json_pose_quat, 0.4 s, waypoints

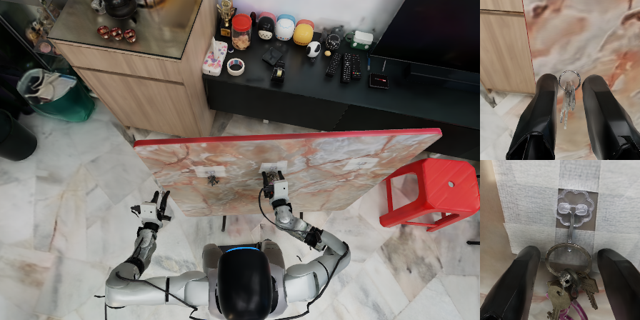R 353 -115 449, 96 11 -27, 12 -99 -1, 42. L 303 277 458, 95 -14 -29, -15 -99 1, 17. Camera 53 17 1440, 35 -2 -94, -5 -100 0
{"right": {"position": [0.353, -0.115, 0.449], "rotation": [0.039, -0.794, -0.043, -0.604], "gripper": 0.042}, "left": {"position": [0.303, 0.277, 0.458], "rotation": [0.047, 0.800, -0.056, 0.595], "gripper": 0.017}}

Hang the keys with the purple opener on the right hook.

{"right": {"position": [0.354, -0.114, 0.450], "rotation": [0.039, -0.793, -0.047, -0.606], "gripper": 0.020}, "left": {"position": [0.303, 0.276, 0.458], "gripper": 0.002}}
